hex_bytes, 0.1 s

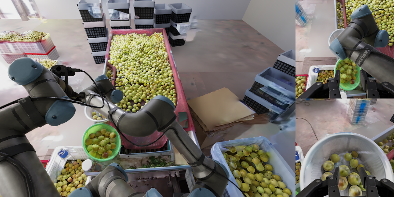R -330 855 713, -54 75 39, 49 -10 87, 46. L -317 506 453, 1 88 48, 100 -1 0, 45. Camera 1083, 2 73 68, 100 -2 0

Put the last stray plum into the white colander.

7A98046EF82F7EA8557A28008008008008008007D5
